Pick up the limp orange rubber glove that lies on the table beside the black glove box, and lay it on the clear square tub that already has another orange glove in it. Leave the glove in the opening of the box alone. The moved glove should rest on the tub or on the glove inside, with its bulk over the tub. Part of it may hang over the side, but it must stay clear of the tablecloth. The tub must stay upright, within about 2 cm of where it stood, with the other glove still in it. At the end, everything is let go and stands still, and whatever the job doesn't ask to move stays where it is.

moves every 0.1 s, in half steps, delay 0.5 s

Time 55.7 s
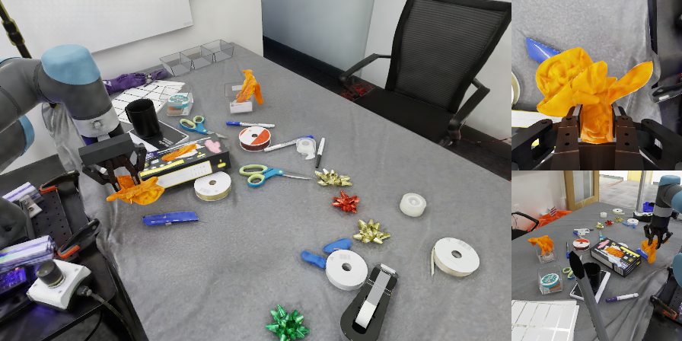C543 R416620379500600500412500452028

R500484500
R501492502
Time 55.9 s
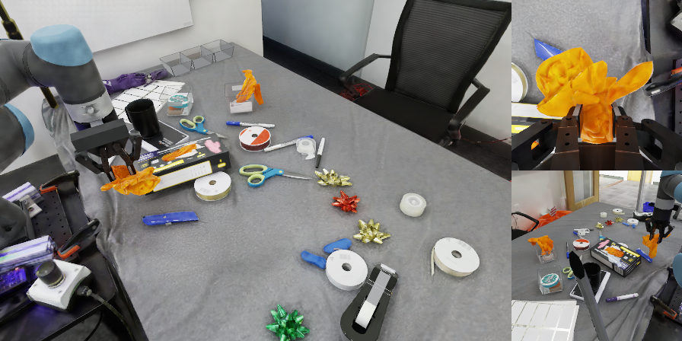C543 R416615379500600500412500452028

hold
hold
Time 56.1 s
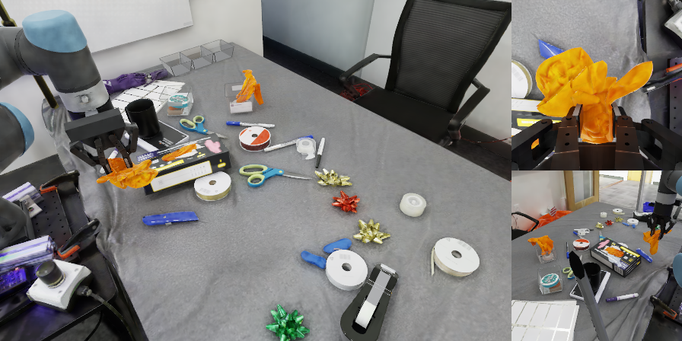C543 R416611379500600500412500452028

hold
hold
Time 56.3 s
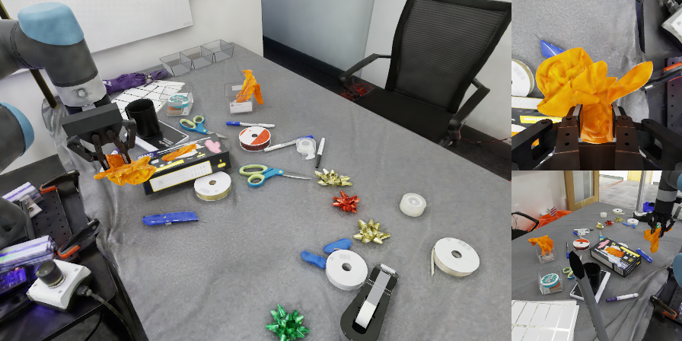C543 R416610379500600500412500452028

hold
R504498501500498500490
